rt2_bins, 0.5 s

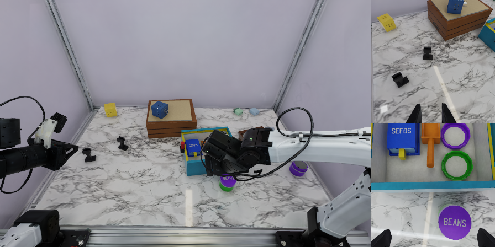R 210 -134 135, 54 6 -84, 11 -99 0, 89. L 195 351 236, 78 -27 -56, -33 -94 -1, 23. Camera -180 1 658, 76 -1 -64, 0 -100 1

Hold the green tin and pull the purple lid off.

0 107 111 107 129 112 128 14 128 128 128 128 128 128 191
